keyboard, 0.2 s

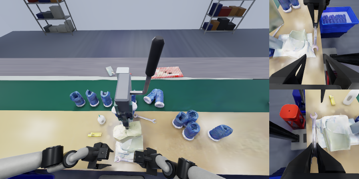R 13 649 69, -67 74 7, 12 1 99, 13. L -133 622 80, 70 71 -5, -6 0 -100, 54. Camera 739, -1 76 65, 100 2 0

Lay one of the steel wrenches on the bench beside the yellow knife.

R> a13 f1 s1 q1 x13 L> d10 f11 s2
